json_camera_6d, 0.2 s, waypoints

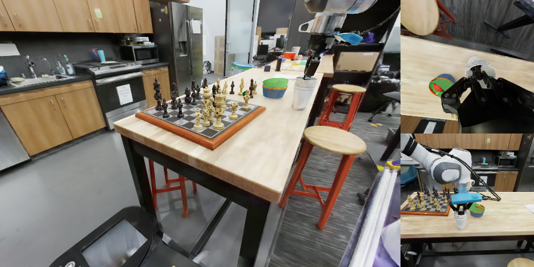R 419 -206 685, -6 85 52, -41 45 -79, 26. Camera 273, -2 -87 -49
{"arm": {"position": [0.419, -0.206, 0.685], "rotation": [0.910, 0.262, -0.322, -0.410, 0.451, -0.793], "gripper": 0.026}}

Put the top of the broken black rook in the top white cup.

{"arm": {"position": [0.419, -0.206, 0.685], "rotation": [0.910, 0.262, -0.322, -0.410, 0.449, -0.794], "gripper": 0.004}}
